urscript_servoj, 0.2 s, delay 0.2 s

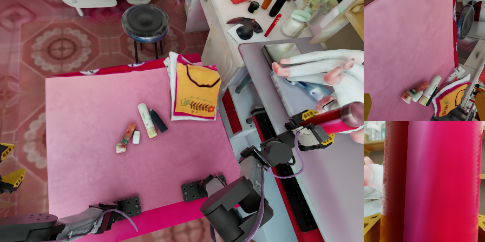R joints -64 72 25 73 12 -6, 130 -529 334, 21 -87 44, -97 -24 0, 66. L joints 66 100 88 -84 49 3, 235 408 204, 66 -38 -65, 61 -25 75, 93. Camera 87 -19 776, 29 -17 -94, -22 -97 11
servoj([-1.1101, 1.2539, 0.4392, 1.2817, 0.2009, -0.1010]) # right
rq_move(74) # right
servoj([1.1451, 1.7381, 1.5334, -1.4740, 0.8518, 0.0550]) # left
rq_move(0) # left

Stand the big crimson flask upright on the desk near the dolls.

servoj([-1.1133, 1.2552, 0.4270, 1.3177, 0.1714, -0.0842]) # right
rq_move(185) # right
